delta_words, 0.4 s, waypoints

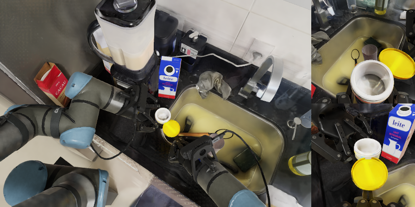R 64 640 192, -41 57 71, 87 0 50, 0. L 23 648 264, 77 63 -7, -9 0 -100, 52. Camera 939, 0 89 45, 100 0 0

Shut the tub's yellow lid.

R left 3 up 48 away 7 tipaway 0 L right 0 close 41
